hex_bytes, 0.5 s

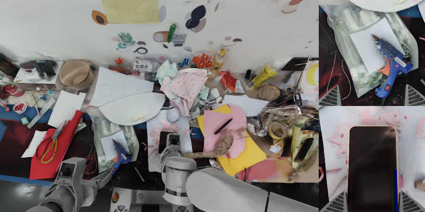R 38 691 53, -3 98 20, 99 5 -10, 72. L -219 608 -3, 2 94 35, 99 2 -11, 88. Camera 743, 1 92 39, 100 -1 0

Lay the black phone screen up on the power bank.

80080480A7E17F880241080E7F880380881080D405
